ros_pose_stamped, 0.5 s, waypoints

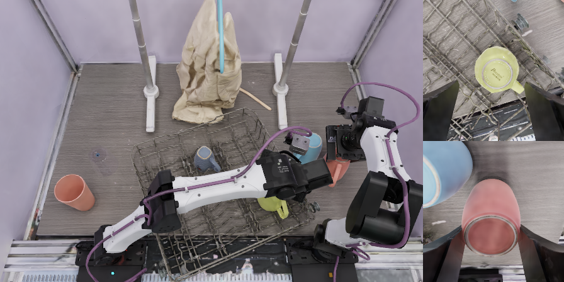R 261 -387 103, 33 0 -94, -3 -100 -1, 66. L 162 -176 159, 57 -18 -80, -37 -93 -6, 88. Camera -167 -4 977, 49 1 -87, -1 -100 -2
right_pose: {position: {x: 0.2611, y: -0.3872, z: 0.1032}, orientation: {x: -0.986, y: 0.015, z: -0.167, w: 0.000}}
right_gripper: {position: 0.0657}
left_pose: {position: {x: 0.1615, y: -0.1760, z: 0.1589}, orientation: {x: 0.930, y: -0.186, z: 0.314, w: 0.033}}
left_gripper: {position: 0.0879}

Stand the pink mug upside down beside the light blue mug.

right_pose: {position: {x: 0.2628, y: -0.3864, z: 0.1060}, orientation: {x: -0.985, y: 0.013, z: -0.175, w: -0.002}}
right_gripper: {position: 0.0251}
left_pose: {position: {x: 0.1613, y: -0.1777, z: 0.1607}, orientation: {x: 0.930, y: -0.189, z: 0.313, w: 0.038}}
left_gripper: {position: 0.0887}
